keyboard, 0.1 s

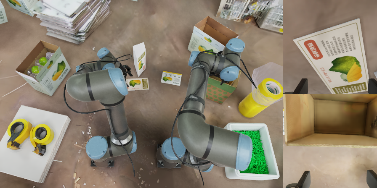R 417 1003 608, 0 100 0, 91 0 -42, 87. L -89 1220 740, 48 87 -13, 27 0 96, 88. Camera 1269, -1 89 46, 100 1 0

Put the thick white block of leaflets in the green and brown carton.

R> a21 w26 q2
